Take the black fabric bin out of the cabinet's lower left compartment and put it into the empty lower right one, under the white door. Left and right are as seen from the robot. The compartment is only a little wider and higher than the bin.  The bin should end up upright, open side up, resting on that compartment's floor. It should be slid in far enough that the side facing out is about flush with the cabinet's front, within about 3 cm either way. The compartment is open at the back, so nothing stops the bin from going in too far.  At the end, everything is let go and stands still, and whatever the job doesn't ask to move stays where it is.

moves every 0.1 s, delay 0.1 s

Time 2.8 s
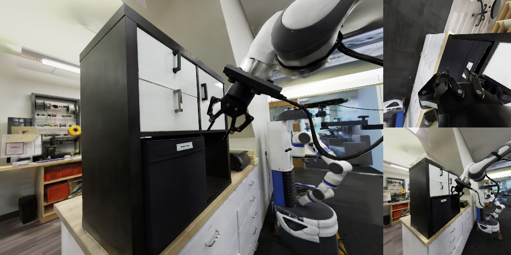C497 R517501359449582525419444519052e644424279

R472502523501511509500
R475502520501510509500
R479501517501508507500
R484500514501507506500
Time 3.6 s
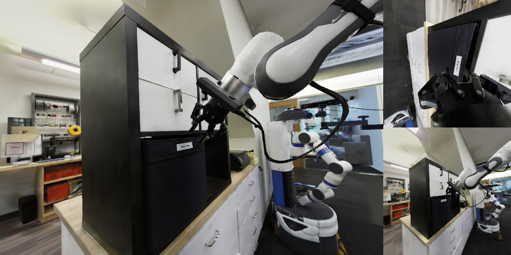C497 R500502373441571538439430536052e632427292

R492502507501503502500
R493500505501503502500
R494499505500502502500
R494500506500502503500
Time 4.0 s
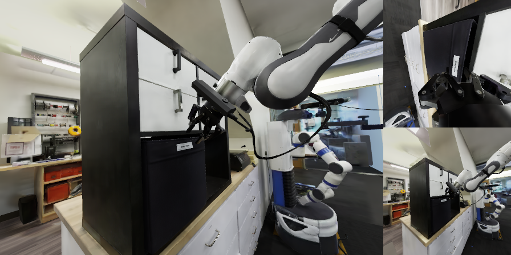C497 R497503375440569542443427538052e630428295

R493501505500502503500
R495501502
R498500501
hold
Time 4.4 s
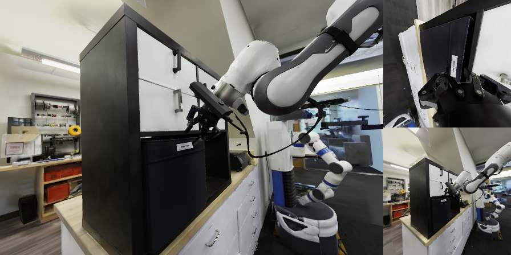C497 R495503377439567543446426539052e628429297

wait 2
R498500502
R496501505
R496502505
R495502505
R496501505
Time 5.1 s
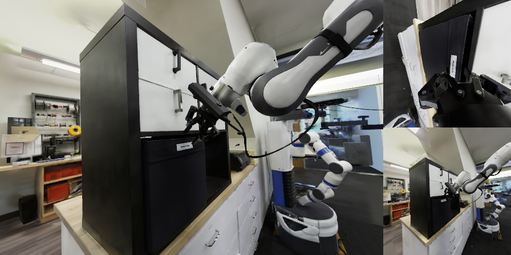C497 R494503378439567543446426539052e627429298

R496501505
R496503505
R495503505
R495502504
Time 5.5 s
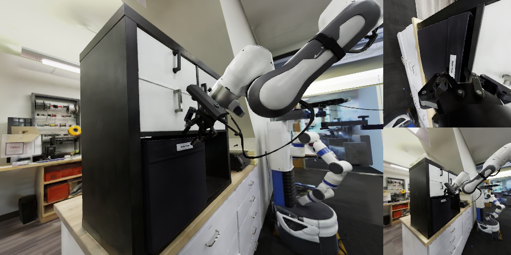C497 R493504380439567543446426539052e626430300

R495503504
R495504504
R496503504
R496503503
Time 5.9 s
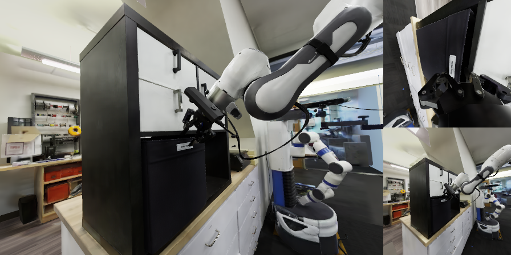C497 R491505381439567543446426539052e624431302

R496504503
R496505503
R495505504
R495504503
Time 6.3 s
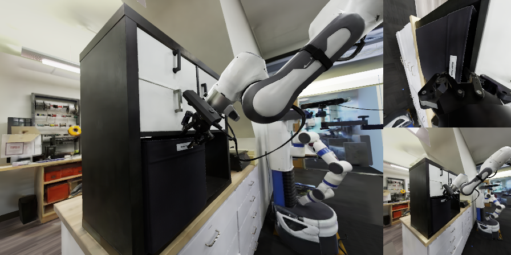C497 R490507382439567543445426539052e623432303

R496504502
R496504503
R496505503
R496505502
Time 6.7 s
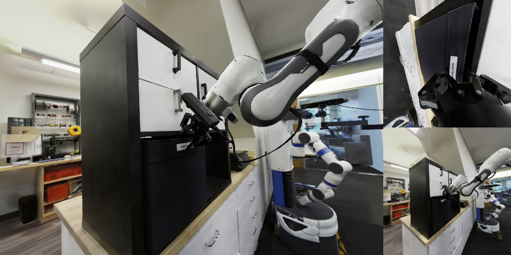C497 R489509383439567543445426539052e621433304

R498502501
hold
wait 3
R502501499499500498500
R505501497498500497500
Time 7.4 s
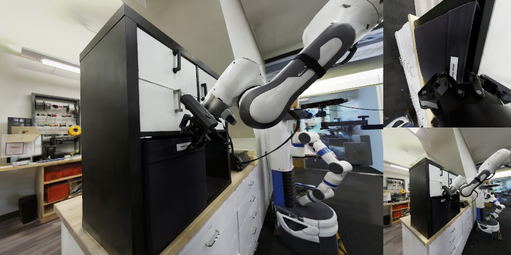C497 R488510384440567543445426539052e621434305

R509500493496500494500
R512501491494500491500
R515502488491500488500
R516503487490500487500
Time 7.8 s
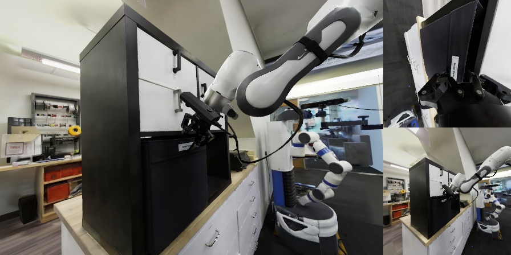C497 R491509382445573540440432543052e623432303

R515504488489500487490
R514504489490500487490
R513504490489499486492
R514507489489499485500
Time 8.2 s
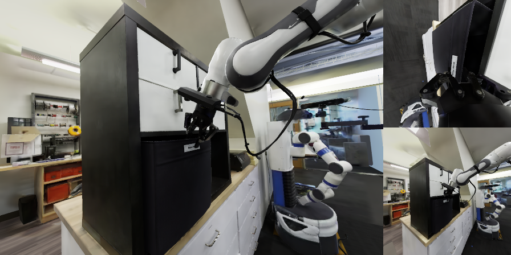C497 R498509377462588528429453552042e624432302

R512507490489499486486
R512507490490500487486
R507505493493500492486
R507506493494500492500
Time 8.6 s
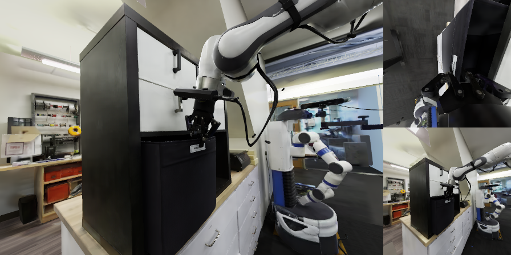C497 R503510374479596516422474557030e621434305

R505504494494499493500
R506502494494499492500
R503501496496500495500
R504502496496500495472
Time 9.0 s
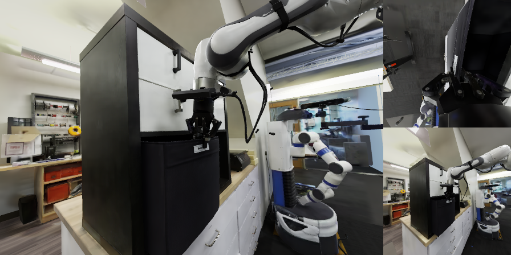C497 R505511372489599509420486558028e618436308

R505502495495500494472
R506502495494500493475
R502501497496500496485
R500500498499499499489
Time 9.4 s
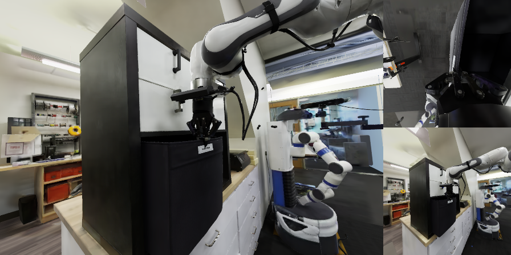C497 R508511370497600502419496559011e615438310

R499501499500499500489
R499501499500499500489
hold
hold
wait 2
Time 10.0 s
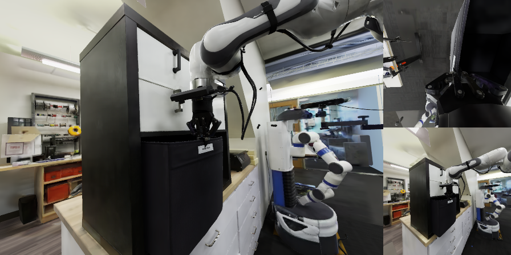C497 R508511370497600502419497558010e615438310

R511498490
R522496482
R532494476501500501490
R531492480
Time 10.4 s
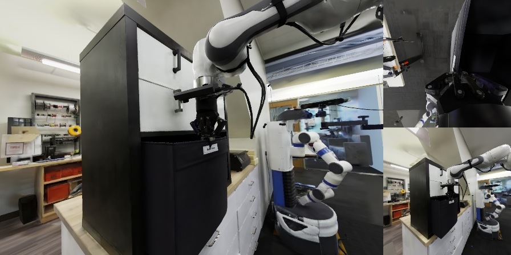C497 R513511365498600502418497558011e619435306

R528495481
R527497482
R527496481
R528495481
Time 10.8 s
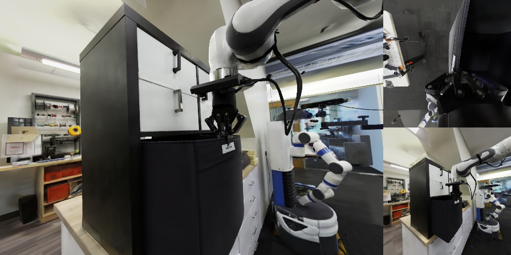C497 R525510356497600502418497558011e630428294

R529495481
R528496482
R527496482
R527496481
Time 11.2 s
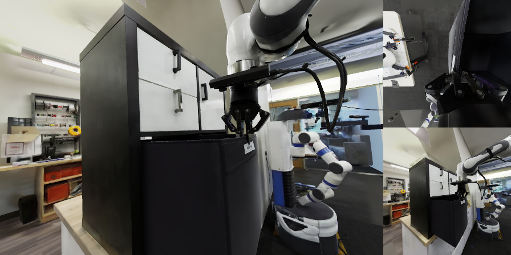C497 R536510349498600502418497558011e638425284

R527496481
R527496481
R527496482
R527495482
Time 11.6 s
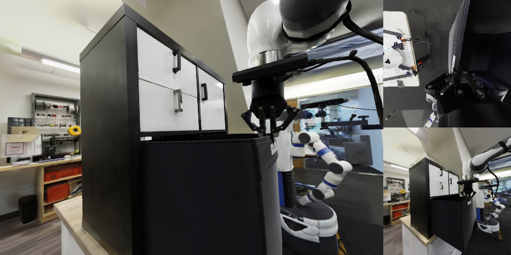C497 R549510339498600502418497558011e649425270

R527495481
R526495481
R526496482
R527496483
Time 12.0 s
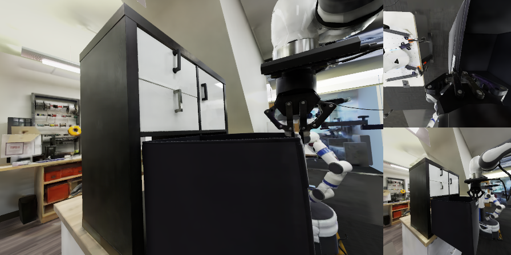C497 R561510331498600502418497558011e659427259

R526495489
R524495495
R522496508
R521496516
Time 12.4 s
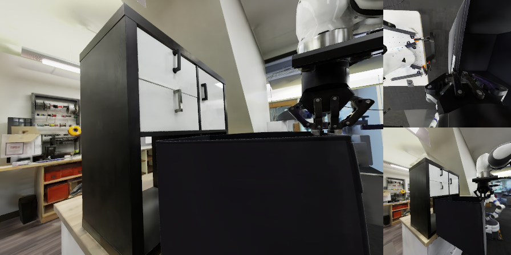C497 R572510327497600502418497558011e667431251

R520495526
R520495529
R519496530
R518496531
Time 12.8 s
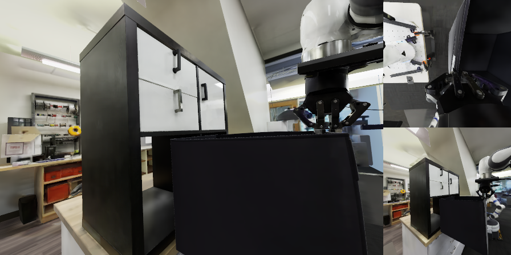C497 R581510336497600502418496558011e668431250

R518496531
R518495531
R519495530
R518495531
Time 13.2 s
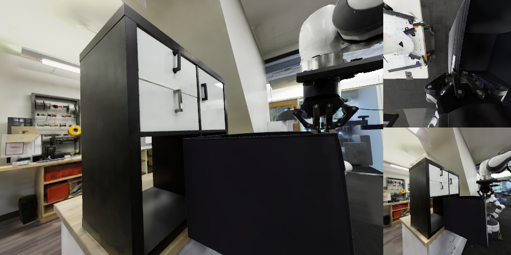C497 R589510347497600502418496558011e667430253

R519495531
R519495531
R519495530
R518495531
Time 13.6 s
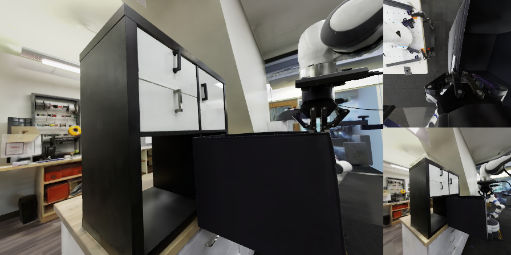C497 R598510360497600502418496558011e664428258

R518495531
R518495532
R516494532
R515494533
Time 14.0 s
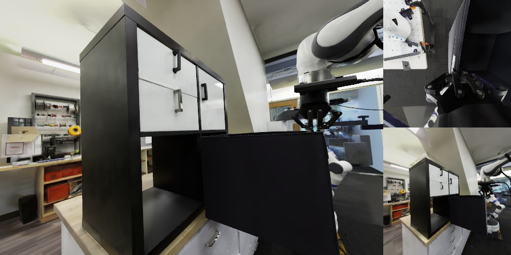C497 R606510372497600502418496558011e661426264

R514495534
R514495534
R511495532
R508495527
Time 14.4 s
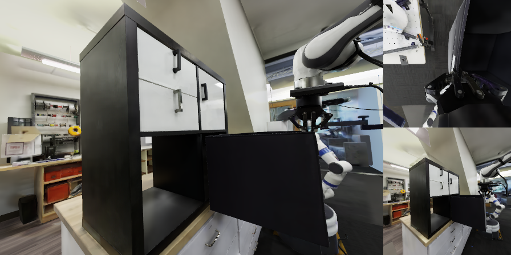C497 R611510384497600502418496558011e657424272

R506495522
R504494513
R503494511
R503495511
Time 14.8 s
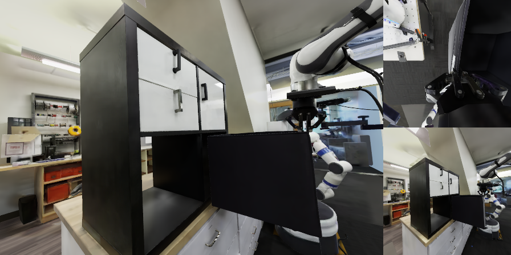C497 R614510393497600502418496558011e655424279

R504495513
R503495512
R502494509
R502495508
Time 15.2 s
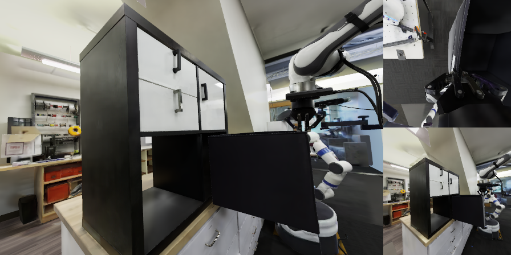C497 R616510396497600502418497558011e654424281

R502495509
R502495510
R501495507
R500495503
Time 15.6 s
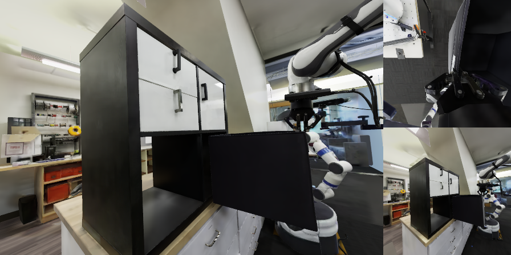C497 R617510399497600502418497558011e653424283

R499495501
R499495501
R499495501
R499495501
R500496501
R500498501
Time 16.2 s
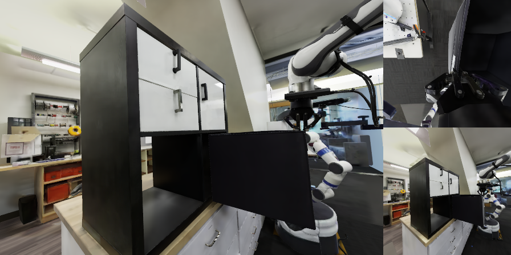C497 R616509399497600503419496558011e653424283

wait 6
R499499502
R497499505
R495499506
R495500506
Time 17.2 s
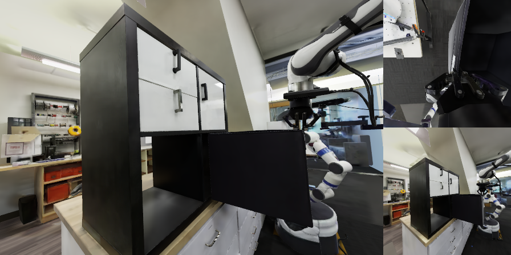C497 R616508401496600503419495558011e652424284

R495500504
R494499504
R495500503
R495500503
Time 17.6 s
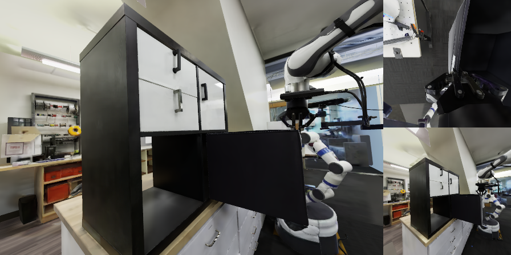C497 R614508402496600503419495558011e651424286

R495500504
R495500503
R494500503
R495500503
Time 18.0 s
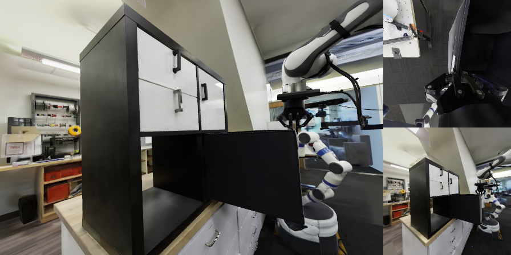C497 R612508404496600503419495558011e650424288

R495500504
R495500504
R494500504
R494500503
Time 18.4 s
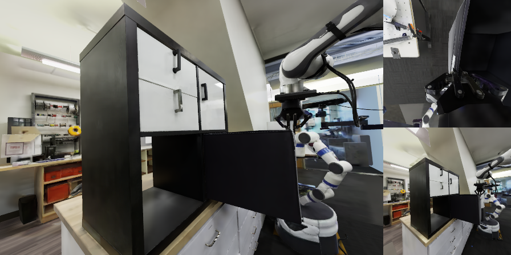C497 R610508405496600503419495558011e649424290

R495500503
R496501503
R495500504
R494500504
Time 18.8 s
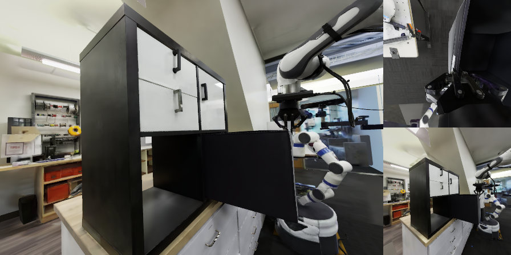C497 R608508407496600503419495558011e648425291

R494500504
R495500503
R497500501
hold
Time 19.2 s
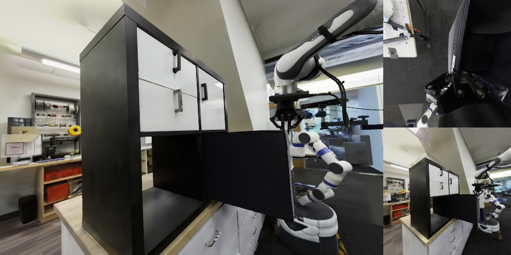C497 R606508408496600503419495558011e647425293

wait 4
R489500509
R477500517
R468501524
R469502523
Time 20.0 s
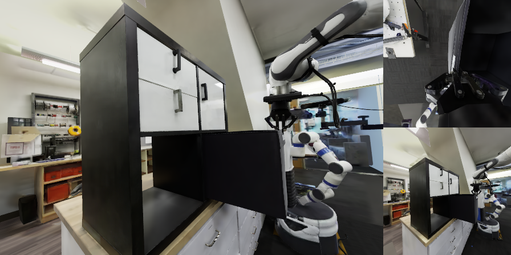C497 R599508412496600503419495558011e644426298

R473500521
R473499521
R472500521
R472501522
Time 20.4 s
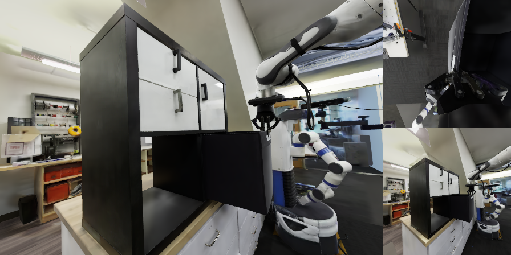C497 R587508421496600503419495558011e637430308

R472500522
R471500522
R471501522
R472502522
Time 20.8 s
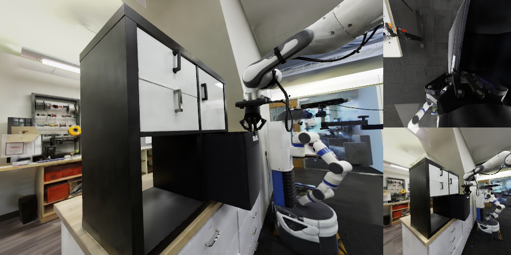C497 R575509429496600503419495558011e629437319

R472501522
R472501522
R473501521499501499490
R476501519
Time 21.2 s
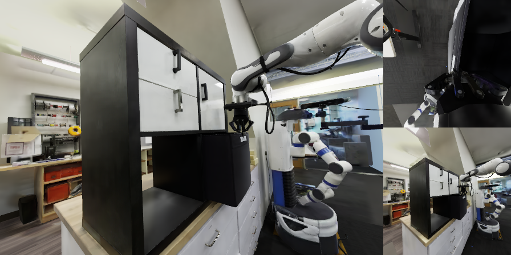C497 R563509438497600503419496558011e622447329

R481501516
R485501514
R492501508499500500516
R497501504499500500516
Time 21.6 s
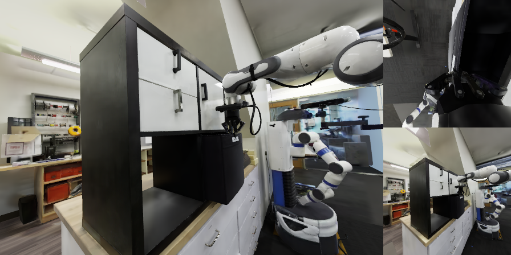C497 R555509443498600503419497558011e615461338

R501502501499500500516
R502505499499500500508
R502501500
R503494500500500502500
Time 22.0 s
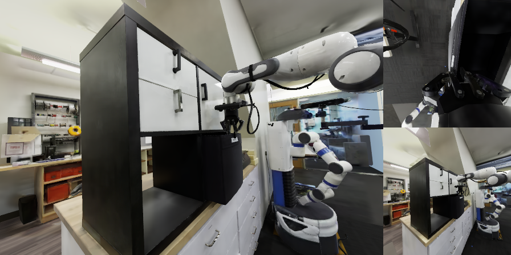C497 R554508444497600503419496558027e615463340

R503480499502500504500e508482491
R505474497503500505500
R508484493504500506472
R511499490504500506472
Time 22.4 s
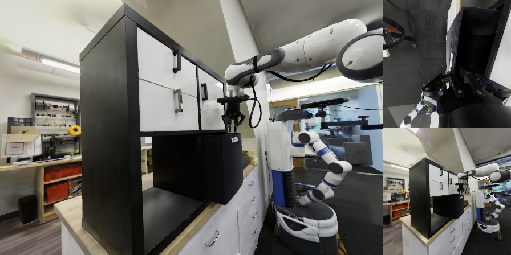C497 R555498443491599507419488558026e618455335

R516508487506500509476
R512505489505499507486
R512510489507499510500
R509518491509500513500
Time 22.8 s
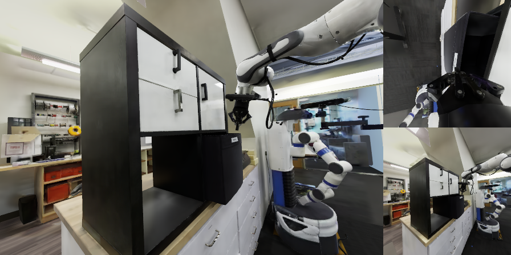C497 R560497440479597515421474556000e628439321

R506529495511500515500
R499531499511500515500
R482523511511500515500
R477516517510499514500
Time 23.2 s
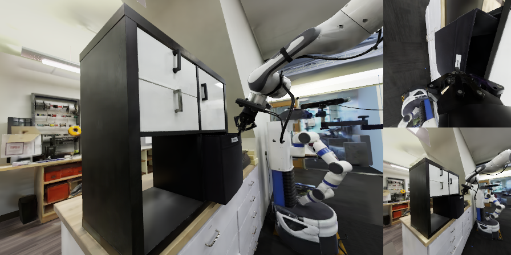C497 R560506439459586530430449551000e634432313

R472507519510499514500
R472506521510499514500
R471507521510500513500
R473507519508500512500
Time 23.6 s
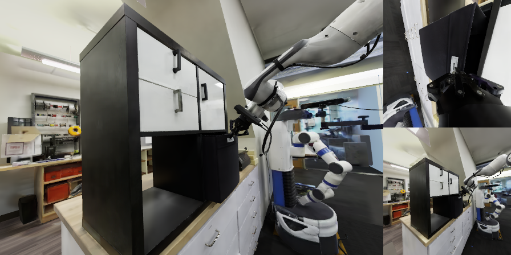C497 R549509447443570542443429541000e631435317

R482505514506499508500
R487504511503499504500
R487501510
R486503509500500501500
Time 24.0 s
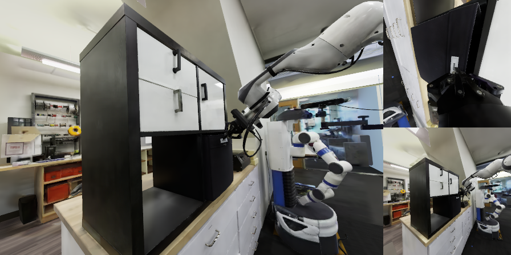C497 R542509452436561546450421536000e629440323

R492505506
R495504505
R494503505500500500500
R492505505
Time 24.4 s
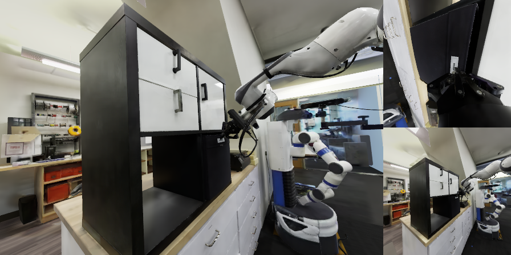C497 R538509455435560547451420535000e628442326

R493506505500500501500
R494504505
R493503505
R495504504
